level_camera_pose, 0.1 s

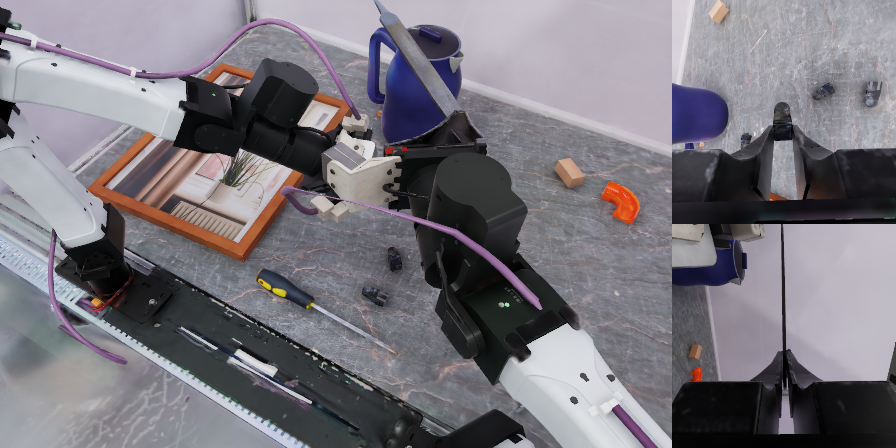R 128 375 438, -6 0 100, -1 -100 0, 4. L 37 561 519, 85 52 0, -27 44 -86, 18. Camera 716, 0 78 62, 100 0 0
R532594360494500600499400500004 L509640380585552500473544414018

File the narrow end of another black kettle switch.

R525597361498500600499400500000 L511635384592539508490542410000
